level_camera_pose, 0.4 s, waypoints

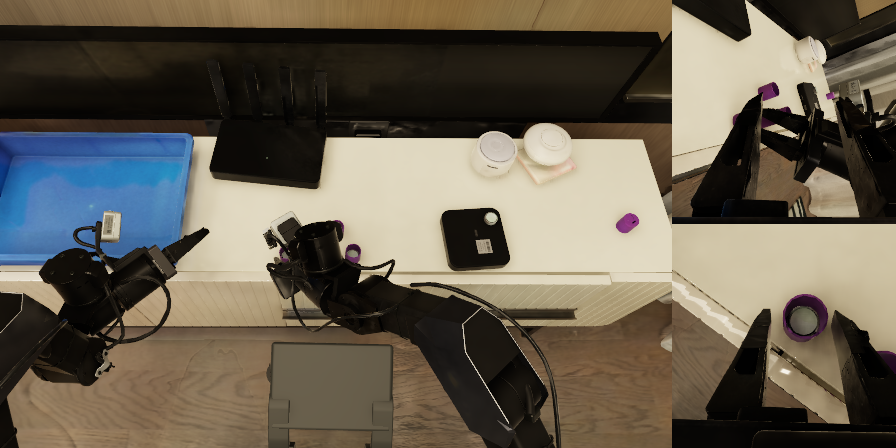R -65 816 340, -42 68 61, 82 0 57, 34. L -197 709 326, 70 13 71, 42 -87 -26, 41. Camera 854, 2 90 44, 100 -2 0
R484704335458568561582500557034 L451677332570513571542413474041

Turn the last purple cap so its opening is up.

R488692336459568561583500556042 L451677332569513571542413474042
